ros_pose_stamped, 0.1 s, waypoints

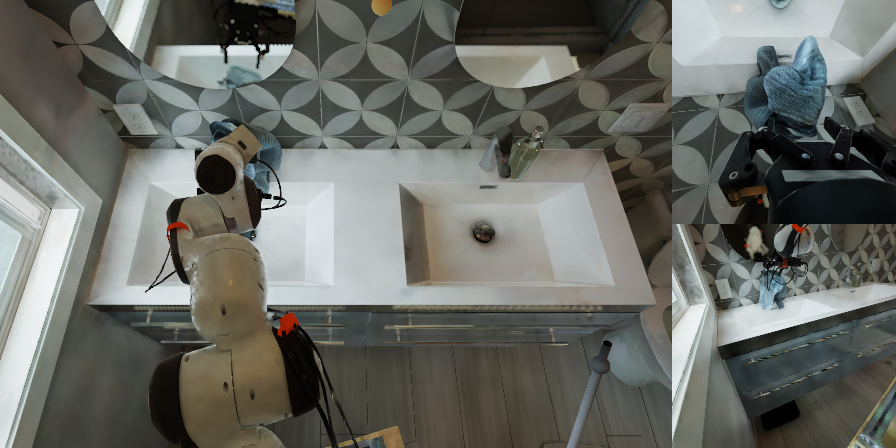R 796 -38 210, 69 -3 -72, 19 97 14, 83. Camera 86 -133 1098, 44 -11 -89, -25 -97 0
pose: {position: {x: 0.7963, y: -0.0376, z: 0.2104}, orientation: {x: 0.115, y: 0.920, z: 0.029, w: 0.373}}
gripper: {position: 0.0827}

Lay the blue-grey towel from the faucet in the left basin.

pose: {position: {x: 0.8297, y: -0.0386, z: 0.1965}, orientation: {x: 0.120, y: 0.914, z: 0.032, w: 0.386}}
gripper: {position: 0.0825}
